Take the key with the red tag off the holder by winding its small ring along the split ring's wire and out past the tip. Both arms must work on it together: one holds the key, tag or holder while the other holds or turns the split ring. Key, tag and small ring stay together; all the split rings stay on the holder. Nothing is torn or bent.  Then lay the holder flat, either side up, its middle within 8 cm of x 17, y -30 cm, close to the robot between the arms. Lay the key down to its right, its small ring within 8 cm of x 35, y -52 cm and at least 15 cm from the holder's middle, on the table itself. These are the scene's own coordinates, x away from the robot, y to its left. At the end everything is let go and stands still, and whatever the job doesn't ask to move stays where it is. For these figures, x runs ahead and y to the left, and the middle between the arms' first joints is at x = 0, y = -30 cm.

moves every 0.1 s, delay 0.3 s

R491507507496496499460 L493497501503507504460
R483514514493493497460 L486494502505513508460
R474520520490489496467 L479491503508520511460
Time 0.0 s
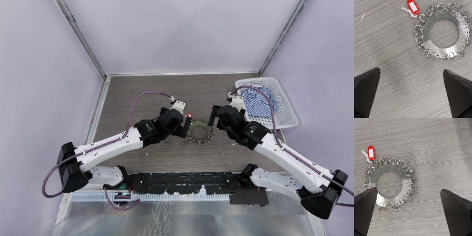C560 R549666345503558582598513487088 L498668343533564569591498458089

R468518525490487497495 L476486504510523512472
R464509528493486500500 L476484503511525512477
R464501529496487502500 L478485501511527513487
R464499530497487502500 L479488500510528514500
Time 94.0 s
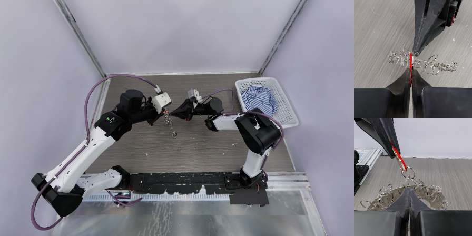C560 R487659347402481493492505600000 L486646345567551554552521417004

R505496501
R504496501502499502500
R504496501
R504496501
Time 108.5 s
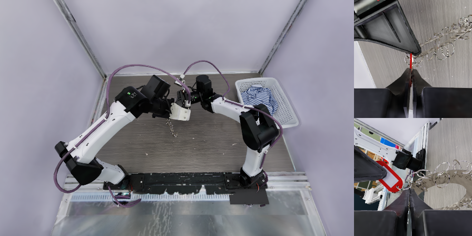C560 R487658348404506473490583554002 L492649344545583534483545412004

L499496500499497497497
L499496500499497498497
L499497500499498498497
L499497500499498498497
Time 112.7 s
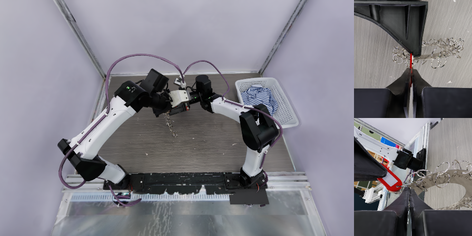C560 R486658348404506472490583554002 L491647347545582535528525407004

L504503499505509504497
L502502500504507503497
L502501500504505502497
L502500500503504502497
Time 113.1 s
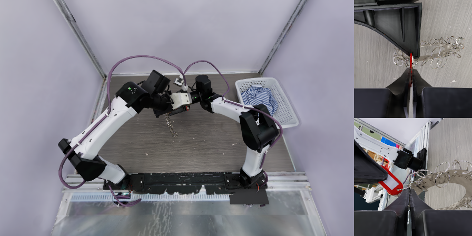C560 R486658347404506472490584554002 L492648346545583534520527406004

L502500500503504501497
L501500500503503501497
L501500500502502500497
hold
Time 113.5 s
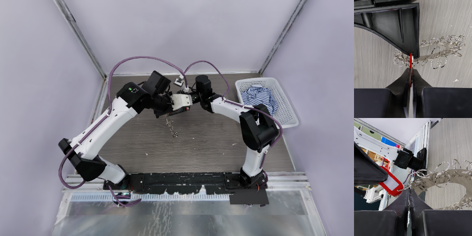C560 R486658347404507472490584553002 L492648346544583533517529406004

hold
hold
hold
L501498500
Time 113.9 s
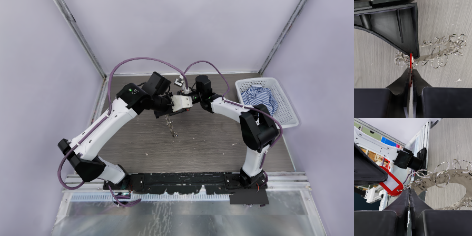C560 R486658347404507472490584553002 L492648345545583534515530406004

L500498500
L500497500
L500496500
L500495499
L499495499
L499495499
L499495499
L499495499
L499495499
L499495499
L499495499
L499496499
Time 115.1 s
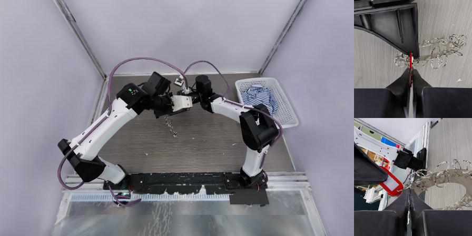C560 R486658347404506472490584554002 L492648346545583534515531406004

L500497499
L500497499
L500498499
L500498499
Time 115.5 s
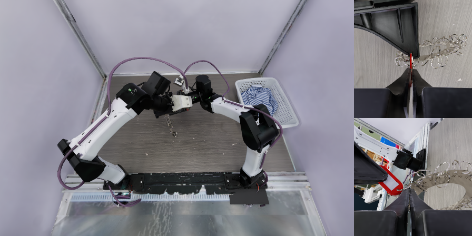C560 R486658348404506472489583555002 L492648346544583535515531406004

R500502501
R500502501
R500502501
R500502501
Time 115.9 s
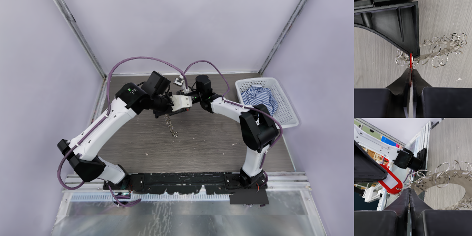C560 R486657347404506471488583555002 L492647345544583534515531406004

R500502501
R500502501
R500502501
R500502501 L501500499501501500497
R500502501 L500501499501502501497
R500502501 L500501498502503501497
R500502501 L499502498502504502497
R500502501 L498502498503505502497
R500502501 L498502497503506502497
R500502501 L498502497503506502497
R500502501 L498502497503505502497
R500502501 L498502497502504501497
L498502497502503501497
L499502497502503501497
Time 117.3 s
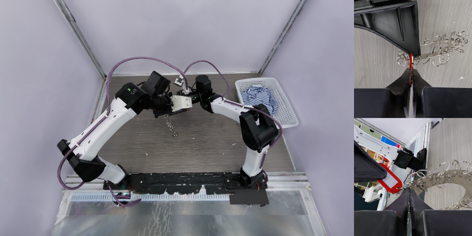C560 R486658347404506471489583555002 L492647345544583534512532406004

L499502497
L499501498
L499501498
L500501498
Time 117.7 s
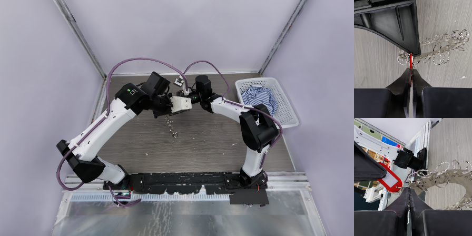C560 R486658347404506472489584554002 L491648345544583534510534406004

L500501498
L500501498
hold
hold
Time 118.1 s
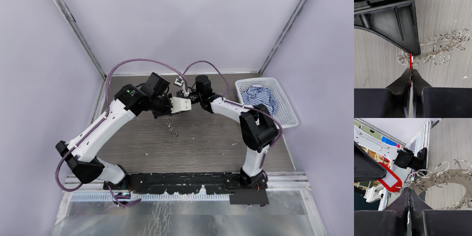C560 R486658347404506471490584554002 L491648345545583535508535407004

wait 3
L499499500496493497497
L498499501492486494497
L497498502488480492497
R501500502 L497496503486476490497
R501500503 L497496504486476490497
R501500504 L497497504485477490497
R501501504 L497498504485478491497
R501501505 L496498503485479491497
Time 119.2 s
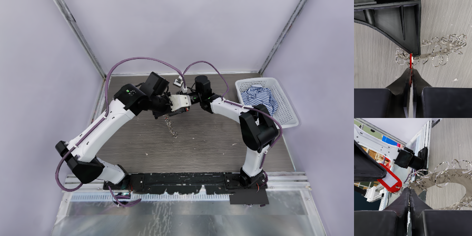C560 R486658346405506471489584553002 L491647345544582535522528407004

R501501505 L496499503486479492497
R501501504 L495499503486480492497
R501501505 L494499502485477491497
R502501505 L493499502483475490497
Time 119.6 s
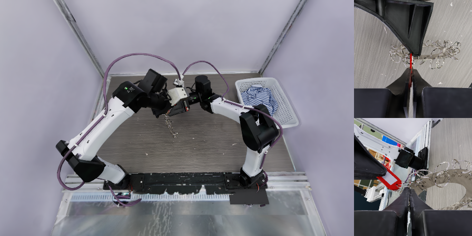C560 R486658346405506471489584554002 L490647346545582536540518410004

R502501505 L493500502482473489497
R502501505 L492500501481472489497
R502501506 L492501500481472489497
R502501506 L492502499480472489497
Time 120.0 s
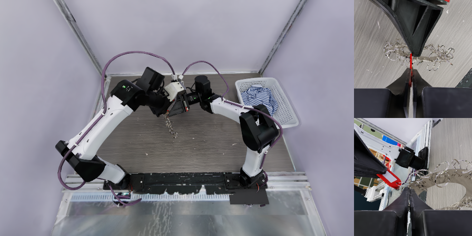C560 R486658346405506471489584553002 L489646347545582536553508416004

R502501506 L493502498483478492497
R502501506 L494502498487484495497
R502502506 L495503498490490497497
R503502506 L495503498492493498497
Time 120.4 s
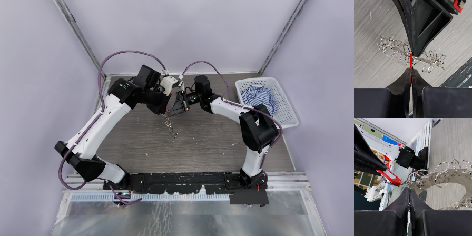C560 R486658346405506471489584553002 L486646349545581537572491431004

R503502506 L495503498492494499497
R503502506 L495503498493495499497
R503502506 L495503498493496500497
R503502506 L496502498495498500497
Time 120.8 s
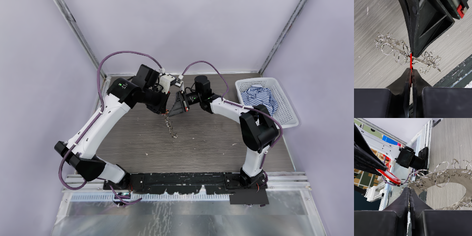C560 R485657346405506470489584554002 L486646349545581537576486437004

R503502506 L497502498496499501497
R503502506 L497502498
R503502506 L497502498
R503502506 L497502498
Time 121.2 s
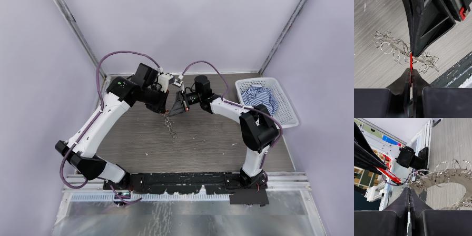C560 R485657346405506470489584554002 L486646350546582535578482440004

R503502506 L498502498
R503502506 L498502498
R503502507 L498502498
R503502507 L498502498
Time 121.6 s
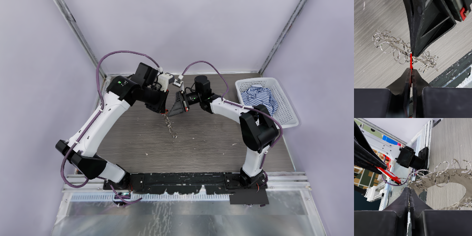C560 R485657346405506470489584554002 L485646350545582534579481441004

R503502507 L498502498
R503502507 L498502498
R503502507 L498502498
R503502507 L498502498
R503502507 L498502499
R503502507 L499502499
R503502507 L499502499
R503502507 L499502499
R503502507 L499502499
R503502507 L500501500503505503497
R503502507 L501501501506510505497
R503502507 L503501501508514507497
R504501506 L504501501510517508497
R504501506 L506501502511518508497
R504501506 L507501503512518508497
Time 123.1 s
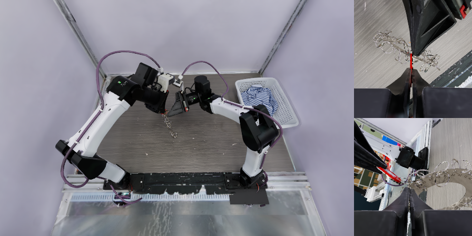C560 R485658346405507471489584553002 L485646349545582534576484437004

R504501506 L507501503512519509497
R504501507 L508500503513520509497
R504501507 L508500504514521509497
R504501507 L509500504515521509497
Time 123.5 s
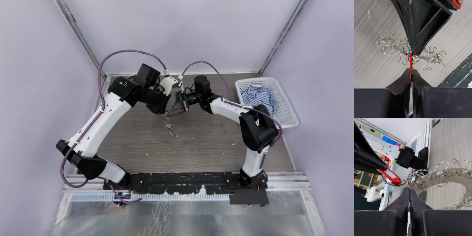C560 R485658346405507471489584553002 L486647348545583533566494425004

R504501507 L509500505512516506497
R503501507 L508499506509510504497
R503501507 L507499506506505502497
R503500506 L506499506505502501497
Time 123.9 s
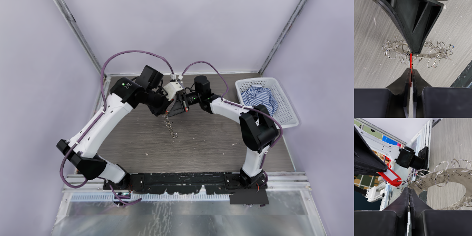C560 R485658346405507471490584553002 L488647347545584532550506414004

R503500505 L506499506505501500497
R502501505 L507499506504500500497
R502501505 L506499506504500500497
R502501505 L506499505503500499497
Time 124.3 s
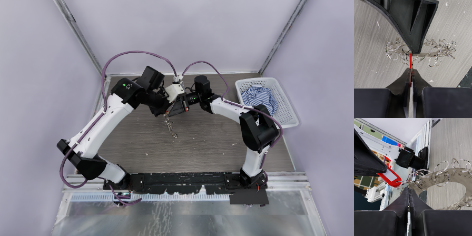C560 R485658346405507471490584553002 L488647346545584532545510411004

R502501504 L505500505
R502501504 L505500504
R501501504 L504501503
R501501503 L503501502
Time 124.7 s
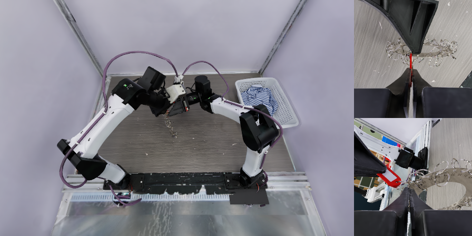C560 R486658346404507471490584553002 L489647347544583533544512411004

R501501502 L502501502
R500501502 L502500501
hold
hold
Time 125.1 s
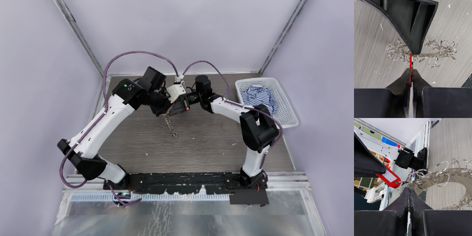C560 R486658347404507472490584553002 L489647347544583534544513411004

hold
hold
hold
hold
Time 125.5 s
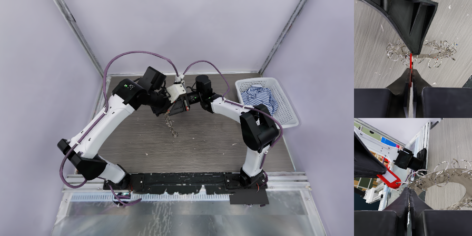C560 R486658347404506472490584554002 L489646348545583535544513411004

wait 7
L500498498
L500497498
L501496497
L501495497
L501494497
L501494497
L501494497
L501493497
L501494497
L501494497
L501493497
